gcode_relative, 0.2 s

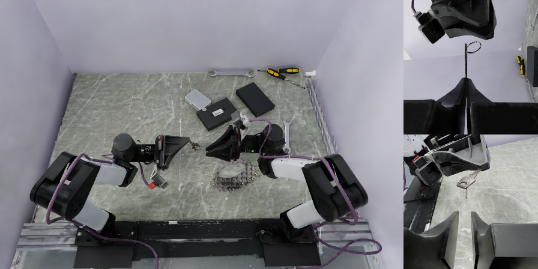R 220 -37 199, 0 100 6, 98 1 -20, 16. L 241 41 215, -3 -100 7, 18 -7 -98, 1. Camera -178 11 957, 52 -3 -86, -2 -100 2

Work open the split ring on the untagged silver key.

T1 G91 G1 X0.7 Y5.3 Z1.6 A-1.2 B-0.2 C0.1 S16.0
T2 G91 G1 X0.0 Y0.0 Z0.0 A0.0 B0.0 C0.0 S0.0
